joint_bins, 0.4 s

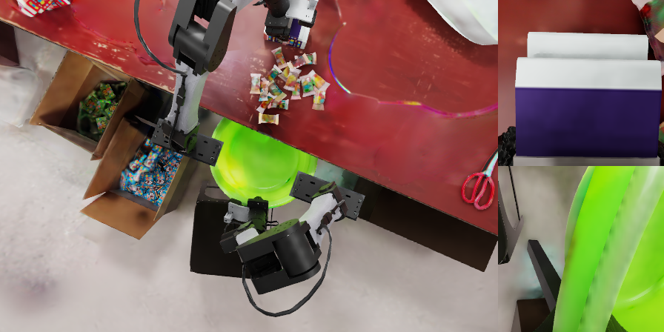R joints 136 123 41 -23 21 34, -97 -44 -102, 43 10 -90, 87 23 44, 15. L joints -14 127 98 -53 19 69, 424 62 40, 3 -35 -94, -100 -10 1, 73. Camera -13 -4 865, 2 3 -100, 36 -93 -2

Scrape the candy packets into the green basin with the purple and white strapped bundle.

128 128 128 128 128 128 0 128 128 128 128 128 127 171
